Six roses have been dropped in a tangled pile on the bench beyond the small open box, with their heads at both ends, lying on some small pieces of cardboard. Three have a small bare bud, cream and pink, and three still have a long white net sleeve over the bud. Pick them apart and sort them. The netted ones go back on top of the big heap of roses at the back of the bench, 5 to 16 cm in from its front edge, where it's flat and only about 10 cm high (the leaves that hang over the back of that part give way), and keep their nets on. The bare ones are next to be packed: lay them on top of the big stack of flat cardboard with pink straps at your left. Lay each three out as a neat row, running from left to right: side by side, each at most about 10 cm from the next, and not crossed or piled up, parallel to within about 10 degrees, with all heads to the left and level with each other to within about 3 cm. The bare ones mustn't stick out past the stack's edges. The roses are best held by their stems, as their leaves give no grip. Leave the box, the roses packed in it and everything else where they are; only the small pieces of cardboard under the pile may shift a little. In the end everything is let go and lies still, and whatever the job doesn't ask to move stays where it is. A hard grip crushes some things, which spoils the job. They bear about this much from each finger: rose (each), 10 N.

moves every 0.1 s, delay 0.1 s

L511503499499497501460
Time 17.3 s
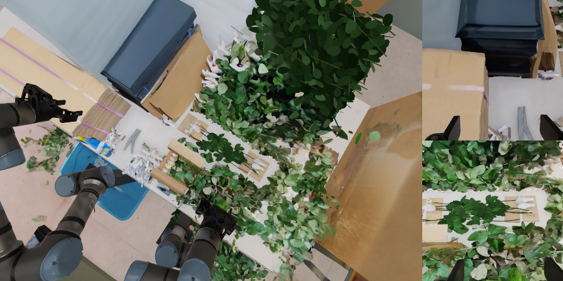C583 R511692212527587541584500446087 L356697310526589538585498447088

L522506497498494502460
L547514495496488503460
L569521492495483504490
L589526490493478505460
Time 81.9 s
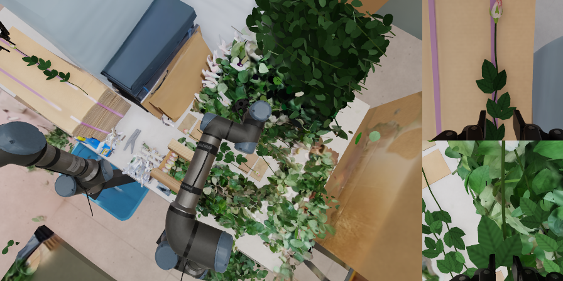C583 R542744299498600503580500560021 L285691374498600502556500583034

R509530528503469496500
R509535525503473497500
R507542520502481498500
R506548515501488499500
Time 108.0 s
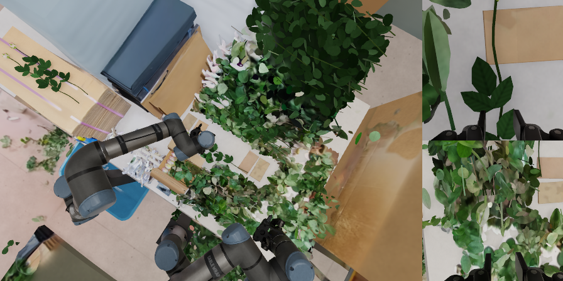C583 R561719181500600506557495582030 L494789277499600501556500583034

L499522497
L499517497
L499513498
L499510498499501500487
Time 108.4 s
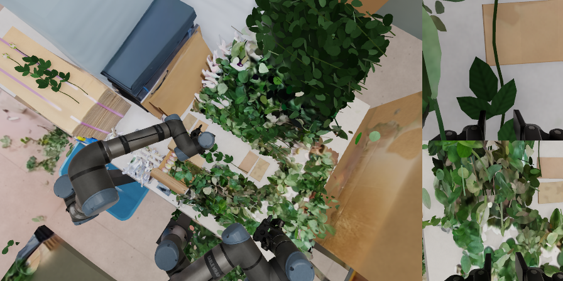C583 R561719181500600506557495582030 L494793277499600501556500583034

L499508498499501500487
L499506498499501500487
L499505498
L498504499500500500492
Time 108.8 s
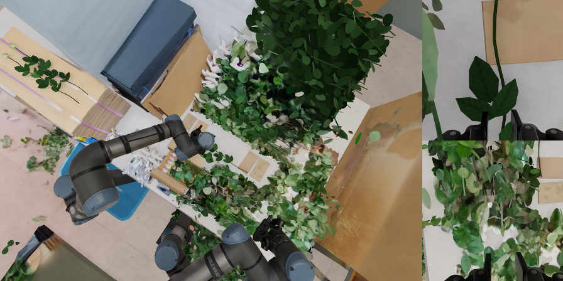C583 R561719181500600506557495582030 L494794277500600500557500582021

L498504499
L498503499
L499502499
hold
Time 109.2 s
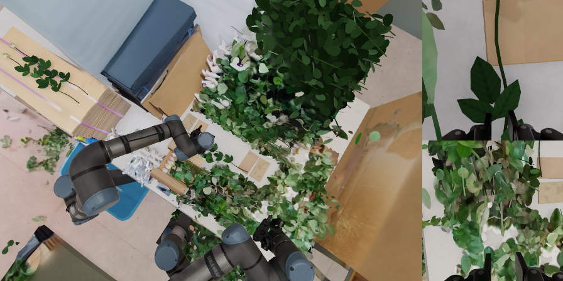C583 R561719181500600506557495582030 L494795277500600500557500582021

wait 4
L501493500
L501487500
L502475502
L503465504
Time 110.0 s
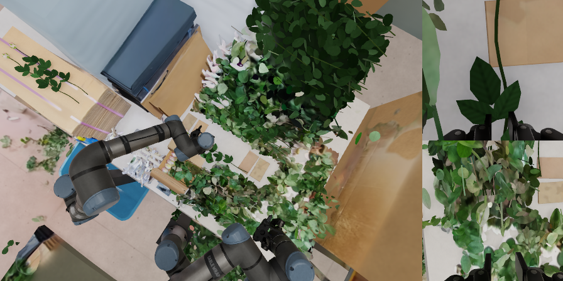C583 R561719181500600506557495582030 L493794276499600500557501582021

L506446507
L507432510
L509422513
L509417514
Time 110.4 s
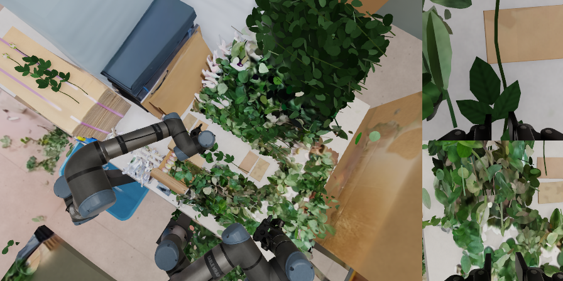C583 R561719181500600506557495582030 L495782278499600500557501582021

L508426513
L506437511
L504456508
L502471506
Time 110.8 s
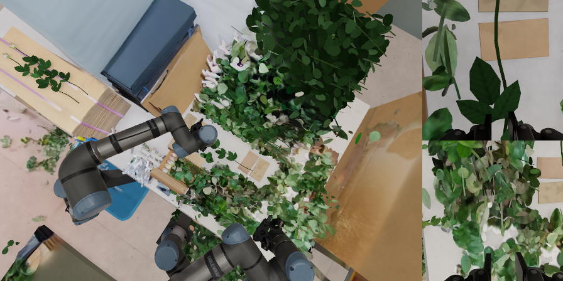C583 R561719181500600506557495582030 L497766280499600500557501582021

L501483504
L501490503
L501494502
L501497501
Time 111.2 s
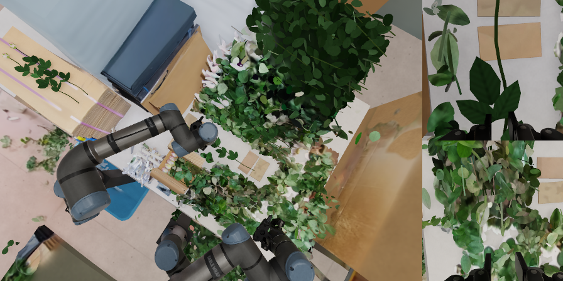C583 R561719181500600506557495582030 L497762281499600500557500582021

hold
hold
L500502500
L500503500
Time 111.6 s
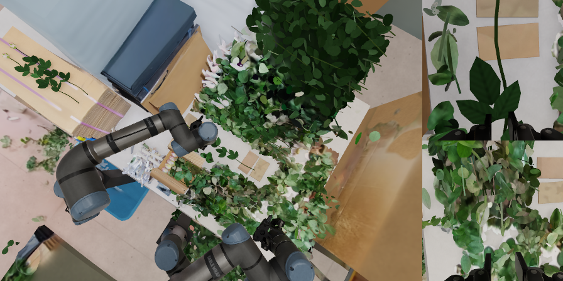C583 R561719181500600506557495582030 L497761281500600500557500582021

L500503500
L499503499
L499503499
L499502499
hold
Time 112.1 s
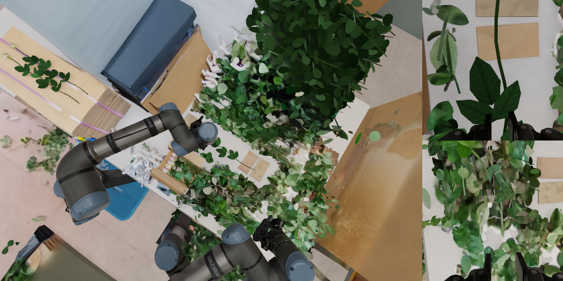C583 R561719181500600506557495582030 L497761281500600500557500582021

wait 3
L499488499
L498477497
L493450496
L488425494
L471410497
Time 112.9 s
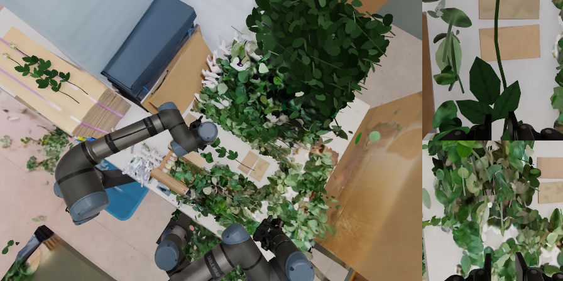C583 R561719181500600506557495582030 L496755281499600500557501582021

L455403501
L434408509
L419416516
L407426519501499500500
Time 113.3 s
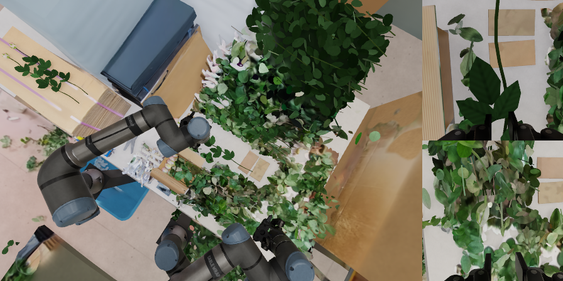C583 R561719181500600506557495582030 L484733281499600500557500582021

L400433521
L394440521
L390445520
L387452517
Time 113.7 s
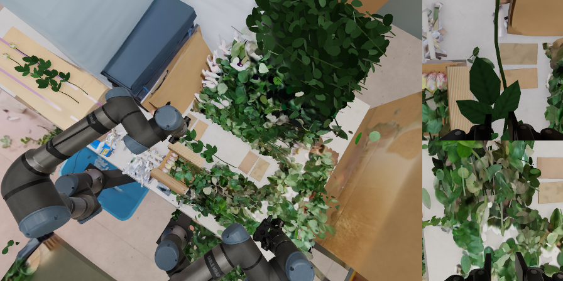C583 R561719181500600506557495582030 L460717286499600501556500583021

L384458514
L382466510500499501500
L380473507
L378480503
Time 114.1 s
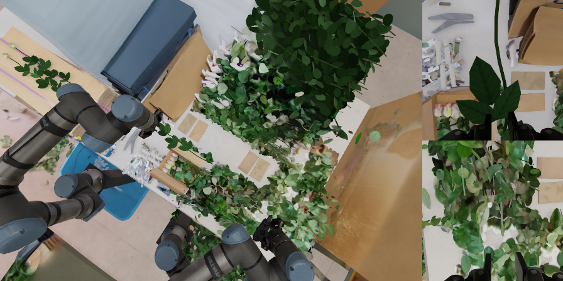C583 R561719181500600506557495582030 L432707290498600501556500583021

L378485501
L377488500
L377491499
L377493503
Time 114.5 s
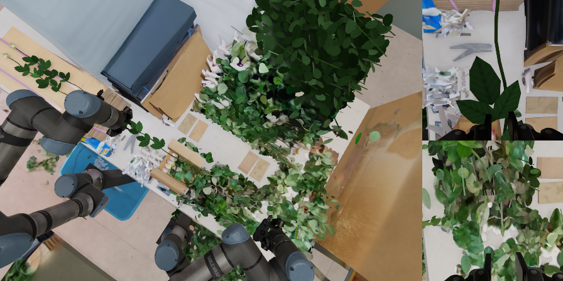C583 R561719181500600506557495582030 L402704291498600500556501583021

L378494506
L379496513
L380497519
L382498527
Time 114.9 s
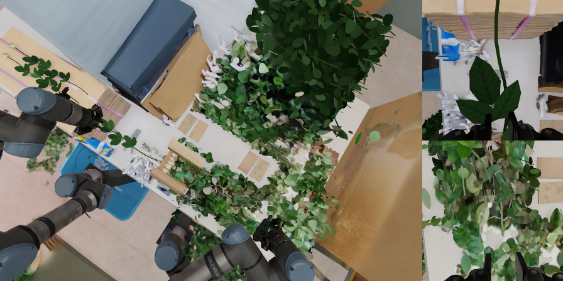C583 R561719181500600506557495582030 L376702293498600500556501583021

L383499534
L386500542
L388501549
L391503556
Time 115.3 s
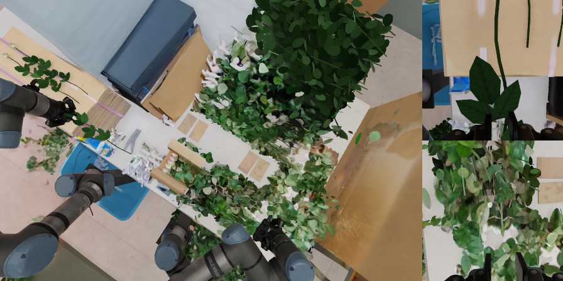C583 R561719181500600506557495582030 L348702301498600500556501583021

L394504561
L395503565
L396504568
L396504569
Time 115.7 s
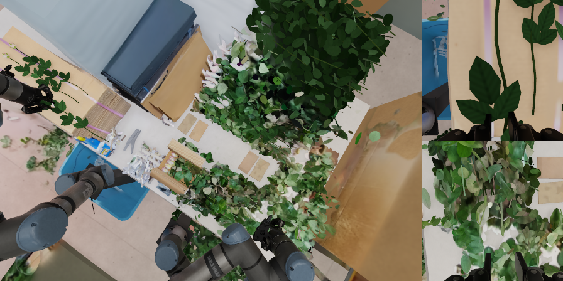C583 R561719181500600506557495582030 L320704317498600500556501583021

L397504570
L397504570
L397505570
L404508566
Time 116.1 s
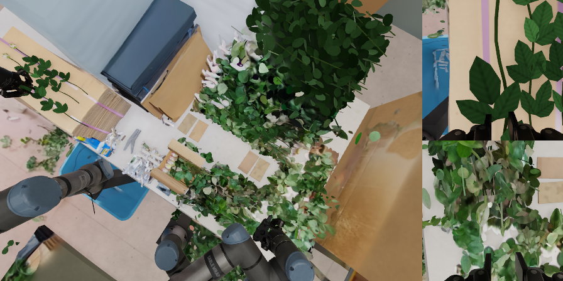C583 R561719181500600506557495582030 L296705334498600500556501583021

L411511561
L430522547
L448531535
L465537523
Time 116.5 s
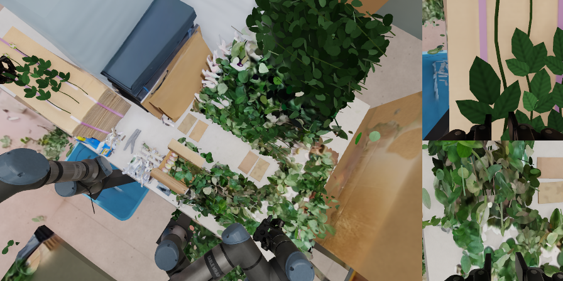C583 R561719181500600506557495582030 L276709348498600500556501583021

L477539515
L487535508
L493529504
L496520502
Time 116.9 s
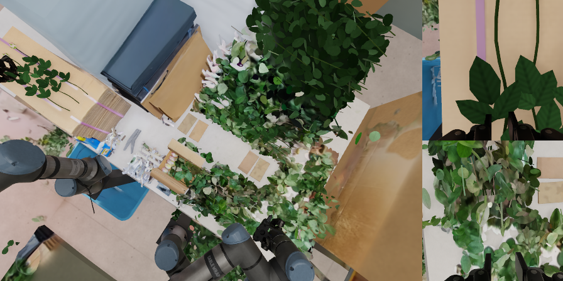C583 R561719181500600506557495582030 L271718351498600500556501583021

L498513501
L498507501501500500513
L499504500501500500513
L499502500501500500513
